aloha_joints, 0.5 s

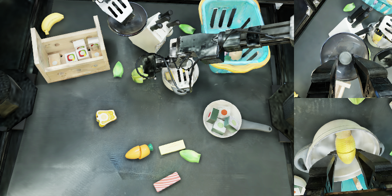R joints -11 19 15 -14 60 -12, 119 -94 27, 20 -9 -98, 97 17 18, 34. L joints 25 -4 15 9 50 -20, 202 86 201, 31 -39 -87, -77 -64 1, 27. Camera -298 15 826, 37 0 -93, 4 -100 2
[0.431, -0.064, 0.260, 0.151, 0.872, -0.342, 0.43, -0.198, 0.327, 0.254, -0.250, 1.040, -0.209, 0.56]

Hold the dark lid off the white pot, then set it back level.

[0.431, -0.064, 0.260, 0.151, 0.872, -0.342, 0.00, -0.197, 0.322, 0.250, -0.249, 1.046, -0.211, 0.80]
